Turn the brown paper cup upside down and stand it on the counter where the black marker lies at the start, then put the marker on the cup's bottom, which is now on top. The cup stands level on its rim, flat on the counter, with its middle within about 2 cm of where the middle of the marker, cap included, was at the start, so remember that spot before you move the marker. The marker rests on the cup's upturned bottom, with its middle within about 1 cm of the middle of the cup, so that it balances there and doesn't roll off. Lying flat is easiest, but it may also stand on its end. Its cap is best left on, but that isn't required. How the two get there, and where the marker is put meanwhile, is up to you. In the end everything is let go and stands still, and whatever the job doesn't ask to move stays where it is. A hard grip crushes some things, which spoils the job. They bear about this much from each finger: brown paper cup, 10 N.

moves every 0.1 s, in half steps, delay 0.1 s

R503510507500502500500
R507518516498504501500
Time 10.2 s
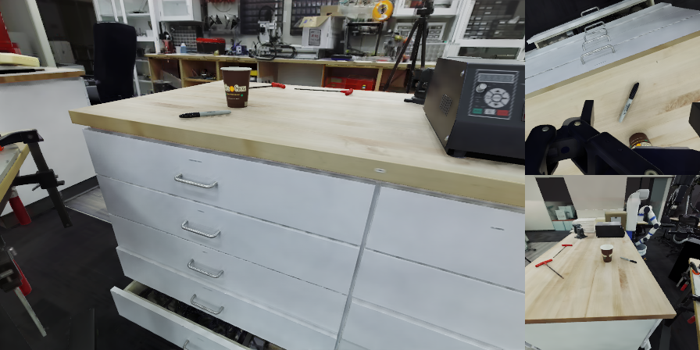C527 R443473372502599515428491569088e336381312

R519542537496508500500
R528564557494514501500
R539590581492520501493
R546608596491524504493
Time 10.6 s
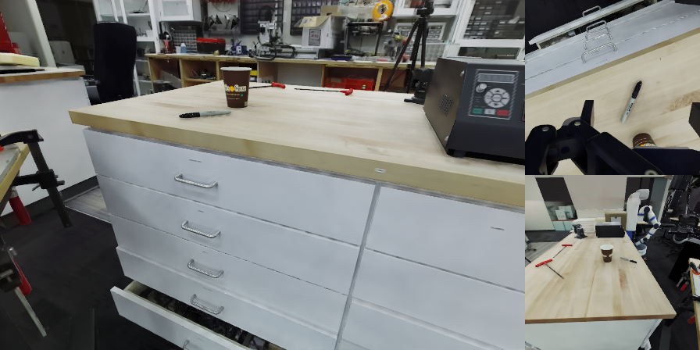C527 R445477376503599514430492571087e341379315

R554618603489526505475
R560620607489526505481
R565618609489526505463
R566618611490526507474
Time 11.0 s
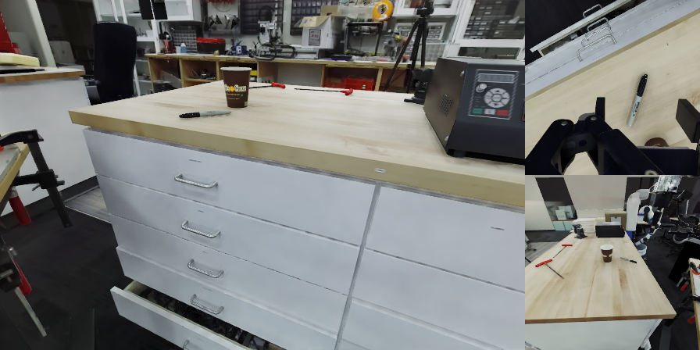C527 R450494389504600508438496579064e357376328

R564618607490526507477
R564618603490524507487
R557614586491520504500
R551612569493516503500
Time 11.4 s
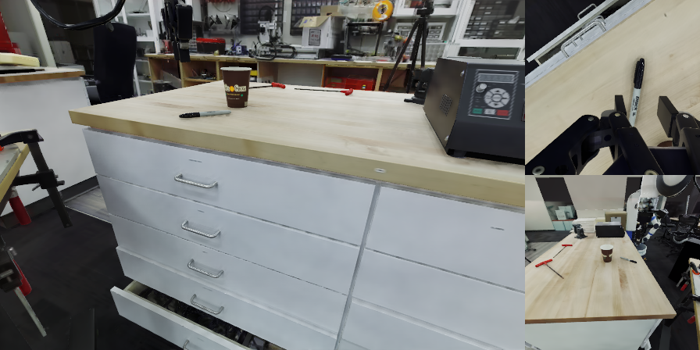C527 R456510403501600503448498585036e376378344

R539600546494512501500
R528588529496508500500
R521564517497506499500
R516544510
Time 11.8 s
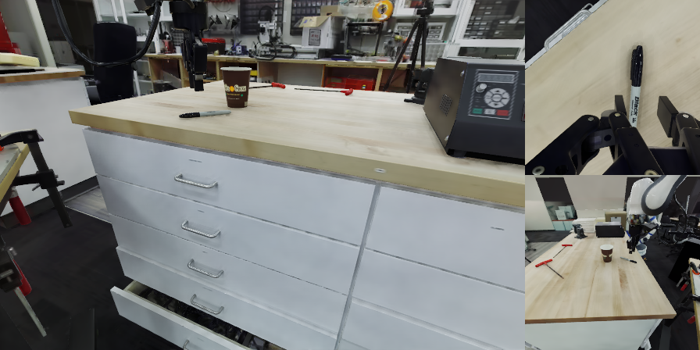C527 R460526409499600501452499588036e389385354

R513520509
R512506508
R510498507
R510496507
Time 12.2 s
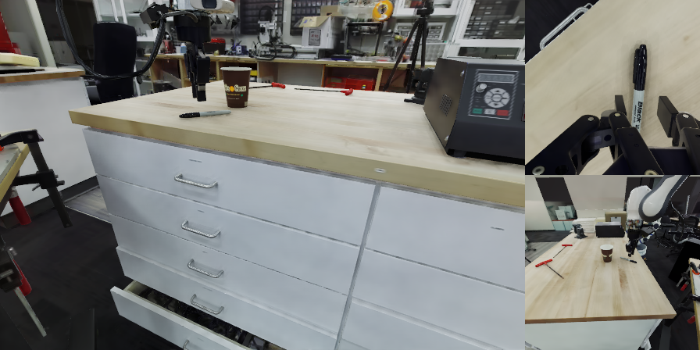C527 R461530410499600500453499588036e392387357

R507498506
R506498504
R506498504
R503500503
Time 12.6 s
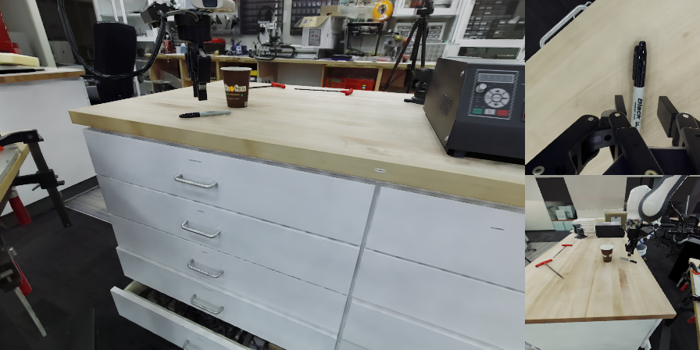C527 R462530410499600500453499588036e392387357

hold
hold
hold
hold
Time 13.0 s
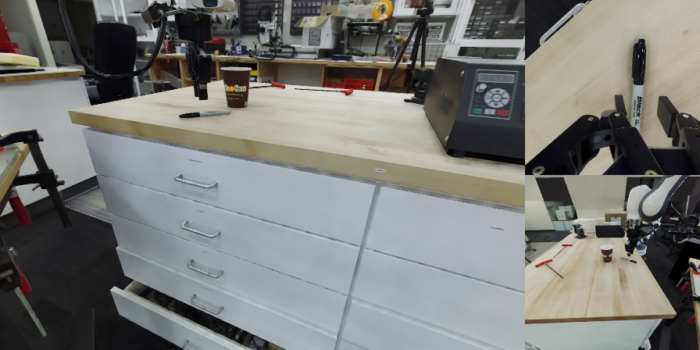C527 R462530411500600500454500589036e392387357

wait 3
R503504501
R503510503500498500500
R504516505
R505520506
R504518505
R505518506500496500500
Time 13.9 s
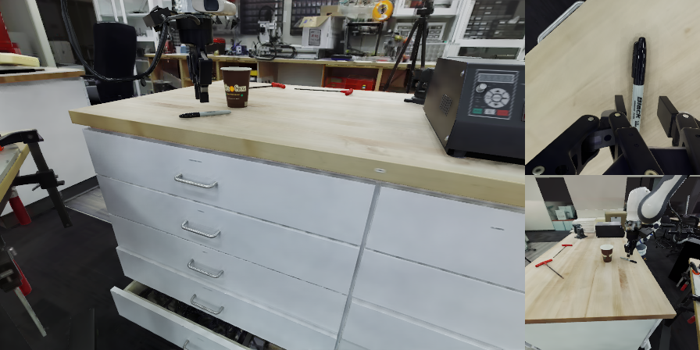C527 R462532411500600500453500588036e393388358

R507518506
R507516506
R506518504
R504518505
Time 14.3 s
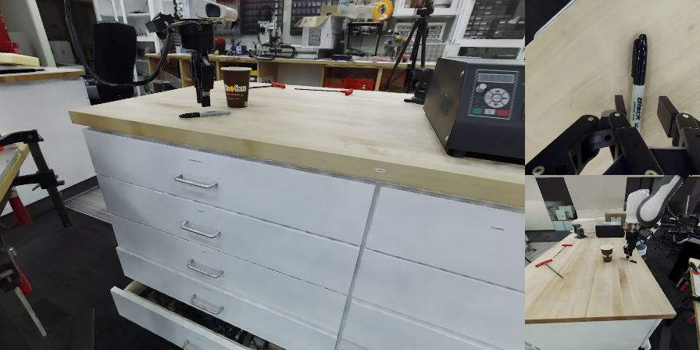C527 R463534412500600500453500588036e395390359

R503516503
R503518503
R503518501
R503518501
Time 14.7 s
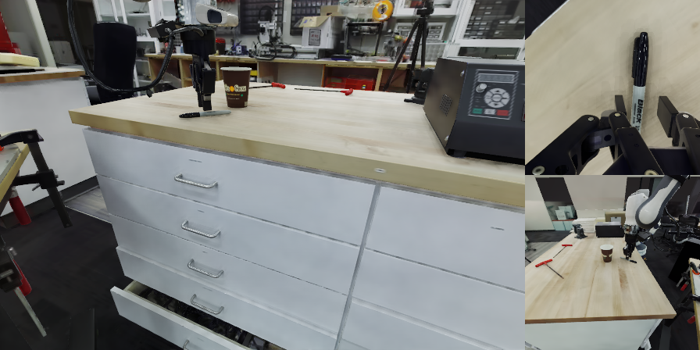C527 R463537412500600500453500588036e396391361

R502518499
R500518500
R500514500
R500512500
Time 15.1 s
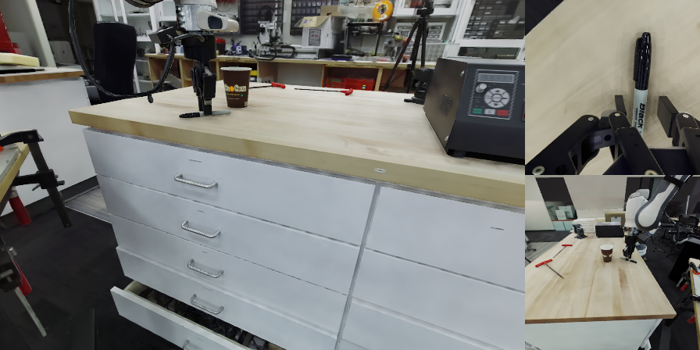C527 R463539412500600500453500588036e398392362

R503510501
R503510501
R502512499
R502512499
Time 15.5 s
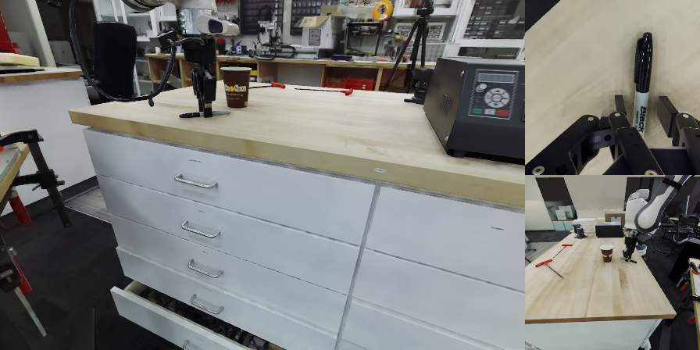C527 R464541413500600500453500588036e399393362

R500512500
R500516500
R500520500
R500500500500500500500
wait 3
R500498500500498500464
R500496500500498500464
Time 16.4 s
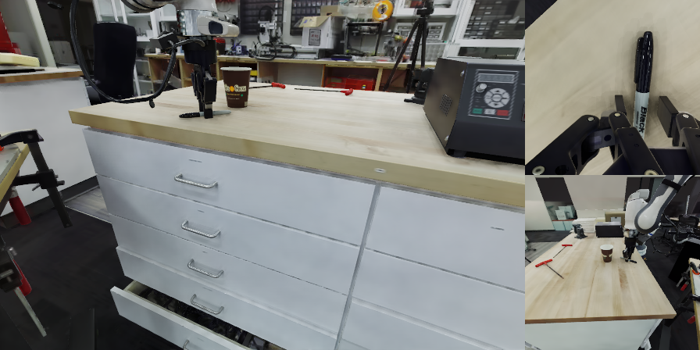C527 R464541413500600500453500588035e399393363

R499496498500498500466
R497498497498498501476
R497498497498498501486
R497498497498498501490
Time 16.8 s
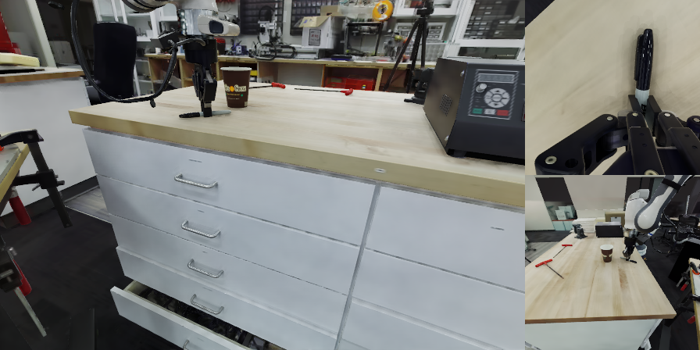C527 R464541413501600500453500588011e399393363

R497490497498498501490
R497484497498498501490
R486472502498508501490
R475460507498518501490
R446456520499540503490
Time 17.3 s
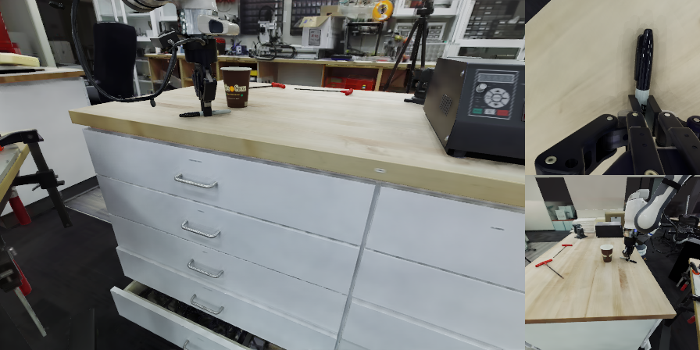C527 R464540414501600500454500589011e398393363

R418454528499558503490
R388462538499578503490
R368470543499590503490
R361478543501596502490
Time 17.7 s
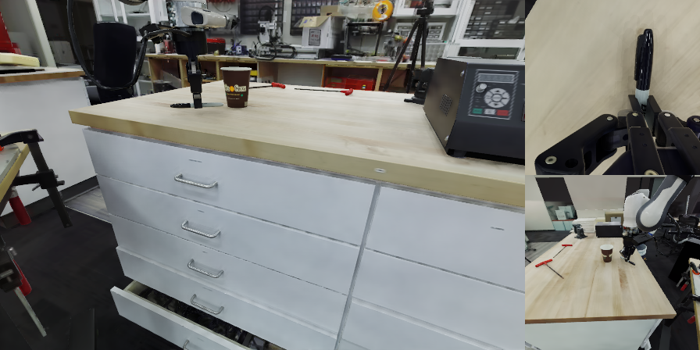C527 R455537421501600500480500598011e392391364

R367482541501596502490
R390494528501582502490
R416504518503568501490
R449516504503546501490
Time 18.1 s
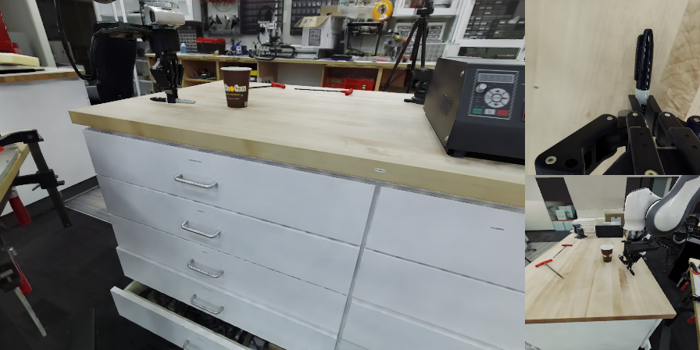C527 R437536429501600498523501597011e384388367

R473524495503530501490
R491524489503518501490
R498522490503512501490
R499516492503508501490
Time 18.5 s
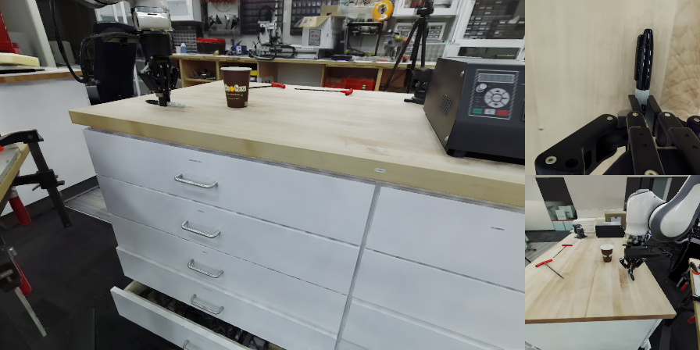C527 R432539430500600499536501593011e383389368

R498508495503506501490
R498504495
R496500495
R496500495
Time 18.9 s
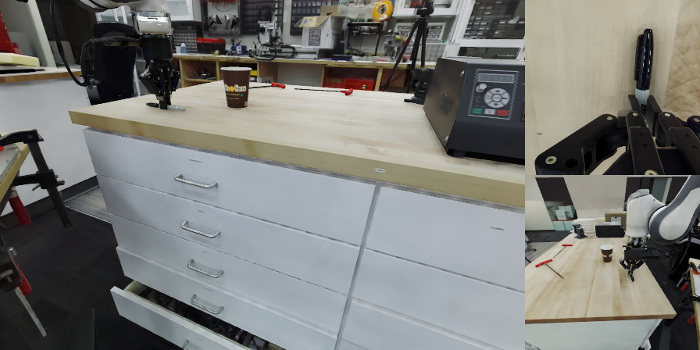C527 R432541430500600499538501593011e383390369

R498500495
R498498495
R498498496
R497496499
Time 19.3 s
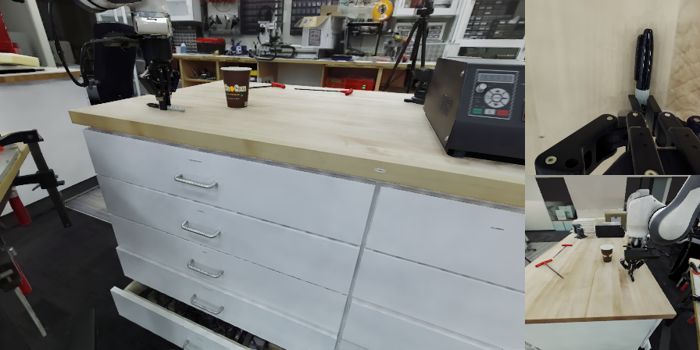C527 R432541429500600500540500592011e383390369

R497496499
R497496499
R497496499
R499496498
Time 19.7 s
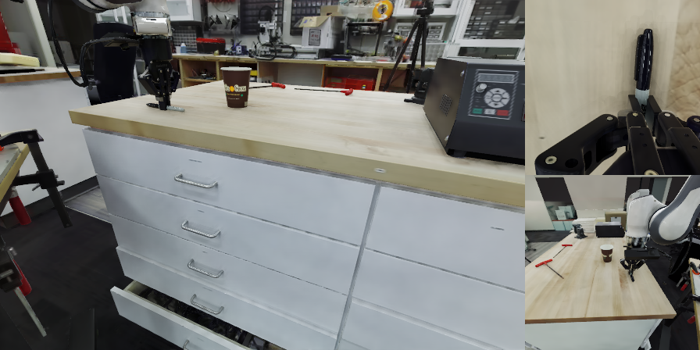C527 R432541429500600500540500592011e383390370

R499496498
hold
hold
hold
hold
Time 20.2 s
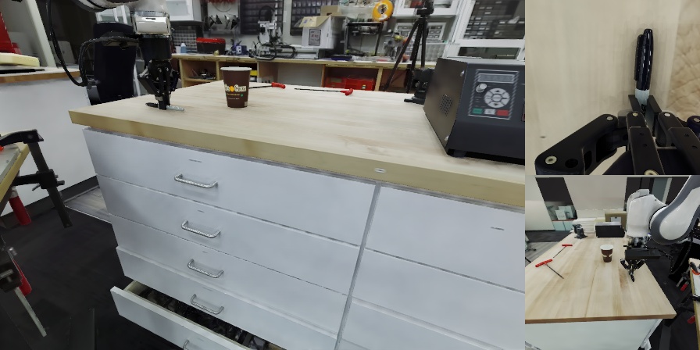C527 R432541429500600500539500592011e383389369

hold
hold
R500500500500500500540
R500500500500500500540
R500500500500500500540
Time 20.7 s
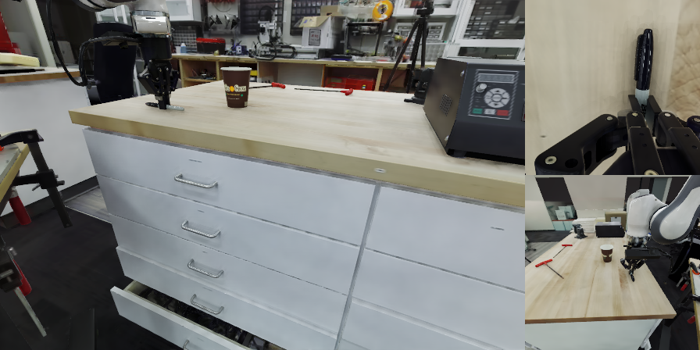C527 R432540429500600500539500592016e383389369

R500500500500500500540
R500492500500500500540
R500484500500500500540
R514468492503504507539
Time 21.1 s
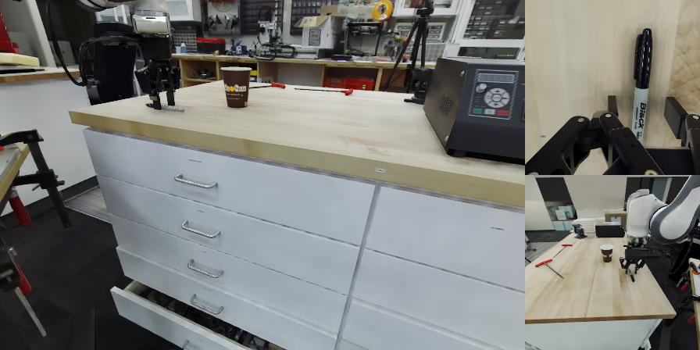C527 R432540429500600500539500592053e383389369

R527454483504508514530
R558448463511518530521
R587444449519524542512
R618450442529532555500
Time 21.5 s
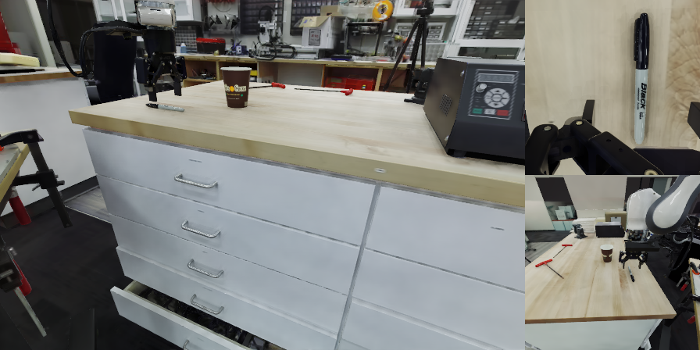C527 R436535426493600504545500590087e384387364

R639458439536536560500
R652466462543540562500
R659478487548540562500
R665490528552540560500
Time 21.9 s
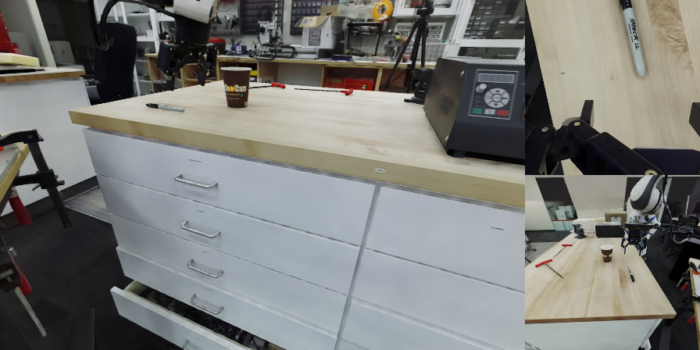C527 R454525415468591527562498578088e395389356

R669500557553540559500
R659512579554536557500
R649520590554532552500
R616530586549524544500
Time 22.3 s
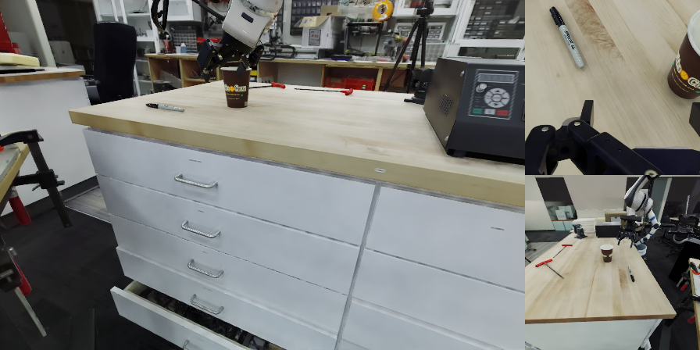C527 R476519419456568559578497562088e413401353

R587536579542518538500
R551538563528510529500
R524536548518506520500
R512526532509502516500
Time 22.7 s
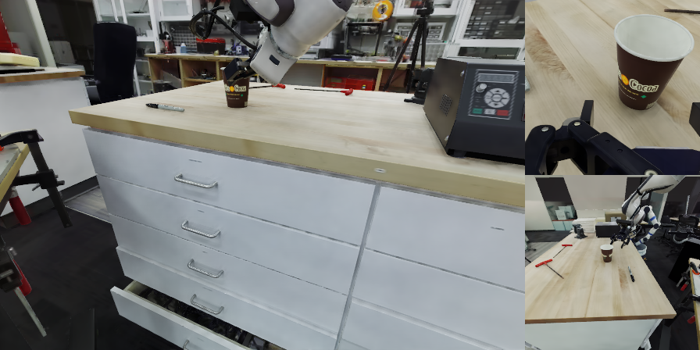C527 R488522429454547575584497554088e427417351

R506516519503500512500
R506510508500500509500
R507510501500500509500
R504512500498500510500
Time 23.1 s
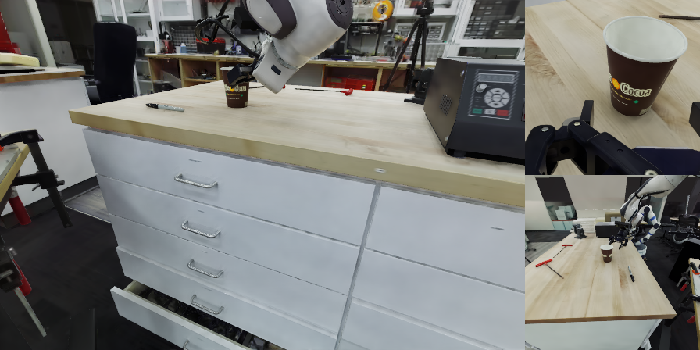C527 R488524432453544577584496554088e429421352

R504514498498500510500
R504514498498502510500
R502512499497500508500
R501508497
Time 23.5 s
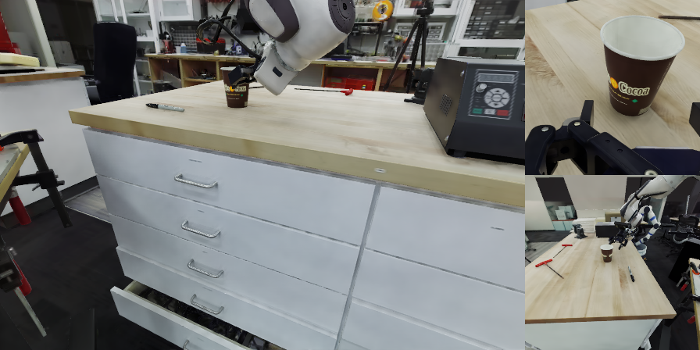C527 R489524432452542577585499553088e430422352

hold
hold
hold
R497498499
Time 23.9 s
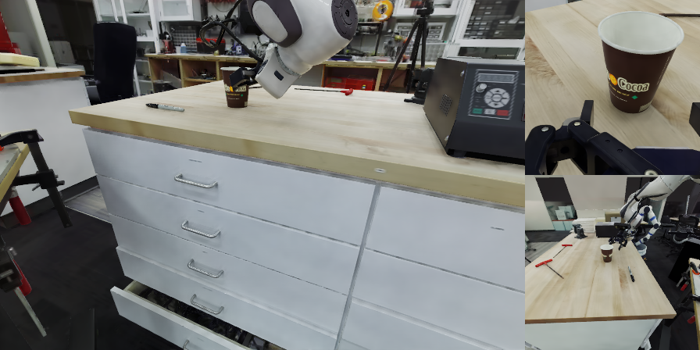C527 R489525432451542577585501553088e431424351

R496498500
R495500498
R497500499
R497498499
R497498499
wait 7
R494502505
R490506511
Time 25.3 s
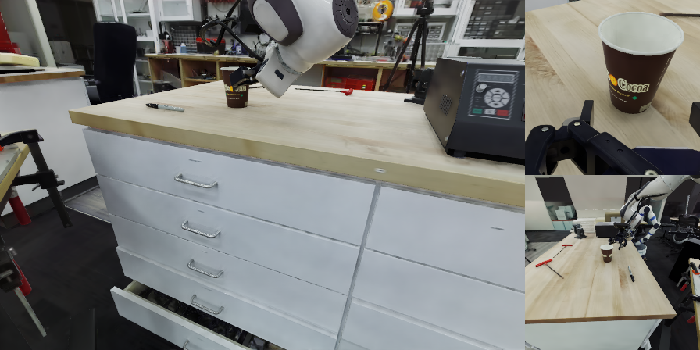C527 R489525432451542576584501554088e431424351

R481514526
R477522541
R474530554
R474536563
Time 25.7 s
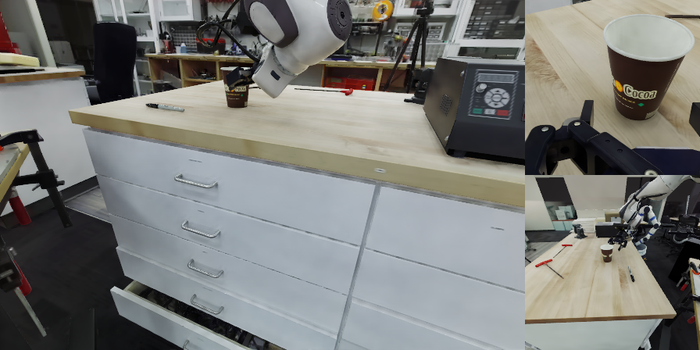C527 R486526435449542575583502555088e430424353

R478536563501506497500
R483536560503506497500
R490534551503506497500
R494532545503506497500
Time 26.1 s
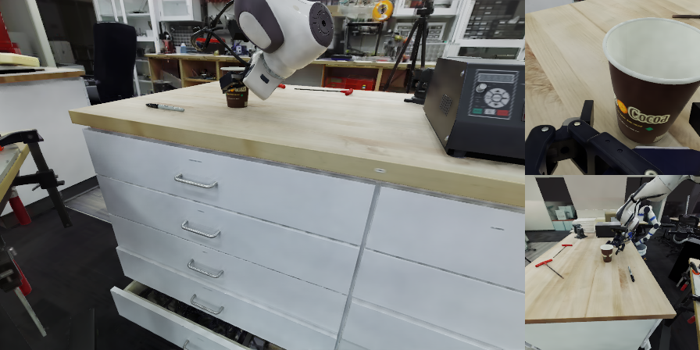C527 R480529443449543574583502556088e429424356

R498532538503506497500
R499530536505506498500
R503528530505506498500
R505524526505506498500
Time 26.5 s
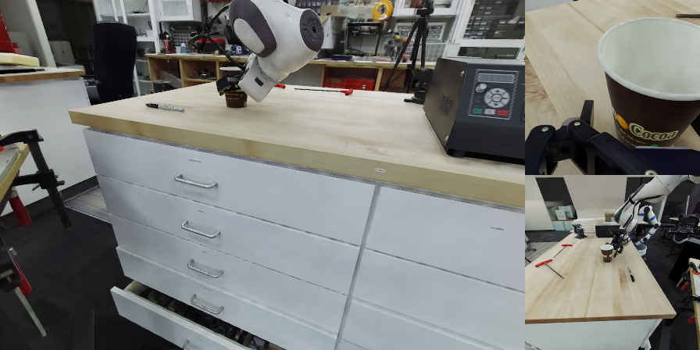C527 R477532447449543574583503556088e429425358

R509522520505506496500
R512518517505506496500
R513516514505506496500
R515516513505506496500
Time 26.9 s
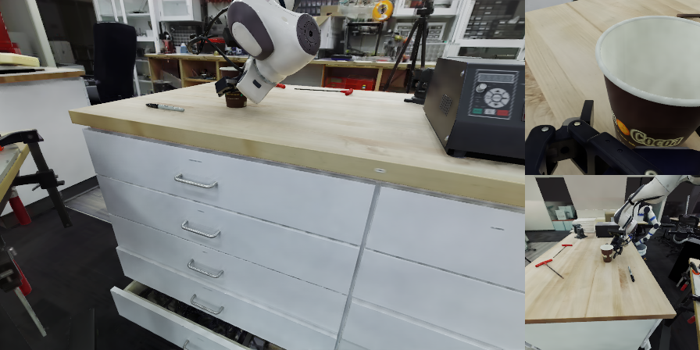C527 R477533449449543574583503556088e429425359

R515516513505506496500
R515516513505506496500
R509514511503504497500
R506510508
R505506506
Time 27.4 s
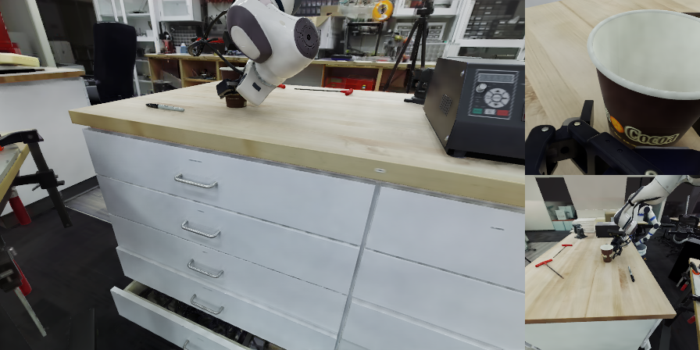C527 R478534450451543576584501554088e429426359

R506500504
R505498502
R505496502
R504498500
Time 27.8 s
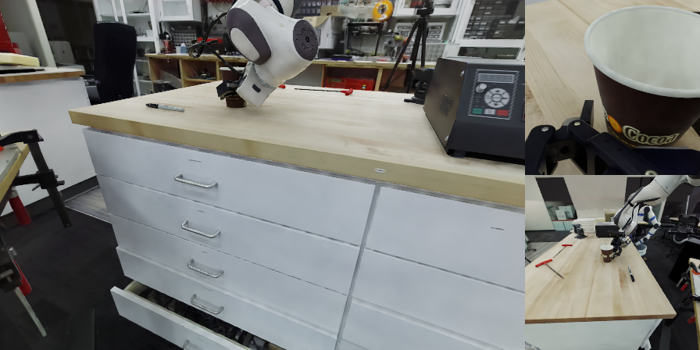C527 R478535450452543576585500553088e429427360

hold
hold
hold
hold
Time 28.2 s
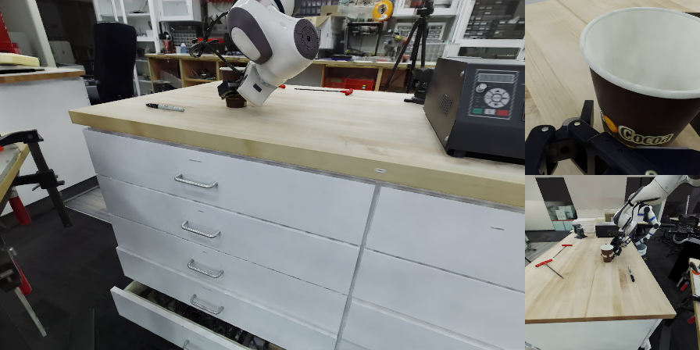C527 R479535450452543577585500553088e429427360

hold
hold
hold
R497498499501500502485
R497498499501500502485
